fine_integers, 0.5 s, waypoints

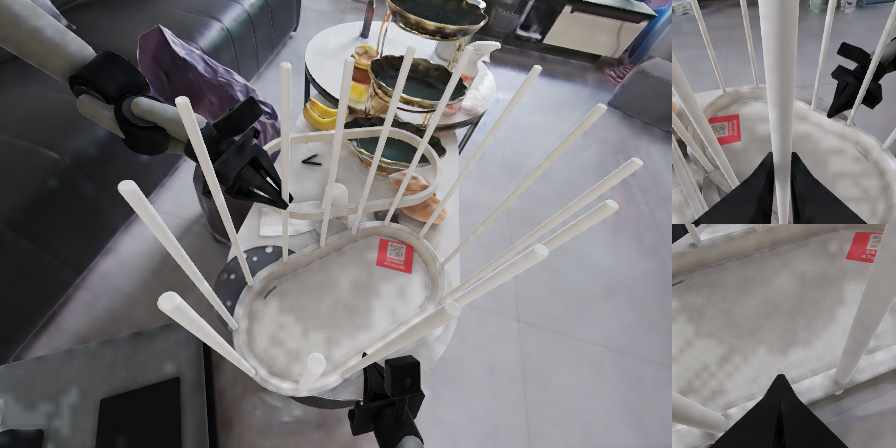R 511 -1 41, 2 90 -44, 99 -8 -12, 0. L 418 206 239, 70 -60 -39, -66 -75 -3, 10. Camera 382 -58 565, 25 52 -82, 95 -28 11
51127,-116,4116,-16405,-14009,-8910,0,41795,20551,23861,21953,-8518,14728,1037

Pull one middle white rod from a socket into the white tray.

51102,-42,4118,-16394,-14014,-8908,0,41645,20301,24411,22044,-8687,14808,567
